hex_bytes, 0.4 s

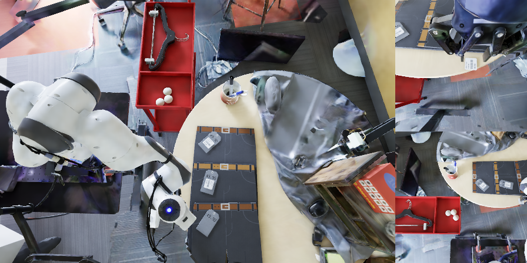R -85 1140 -49, 0 100 0, -2 0 -100, 55. Camera 1197, 0 97 24, 100 0 0

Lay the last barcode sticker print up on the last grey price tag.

80B80395680C7E887161C
